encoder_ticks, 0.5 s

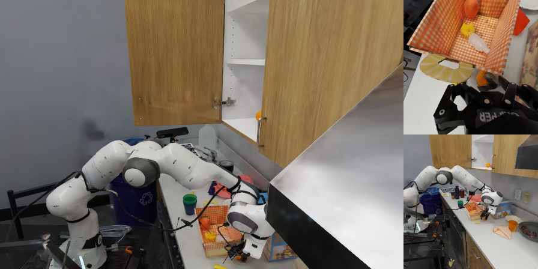R joints -15 48 11 -85 16 114 46, 643 16 32, -23 40 -89, 88 48 -1, 88. Camera 487 -865 841, -1 96 -29, 100 1 0
1882,2589,2168,1086,2226,3347,2576,88

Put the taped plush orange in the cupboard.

1882,2601,2173,1093,2231,3369,2573,88
